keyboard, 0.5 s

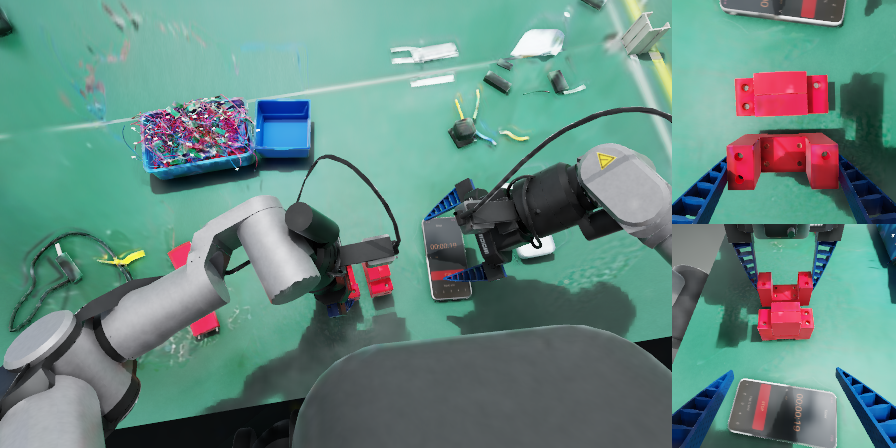R 175 763 199, -67 72 -17, -25 0 97, 101. L 11 812 161, 33 94 9, 23 0 -97, 90. Camera 873, 0 95 30, 100 0 0

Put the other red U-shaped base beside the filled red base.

L> a2 f16 w1 x42
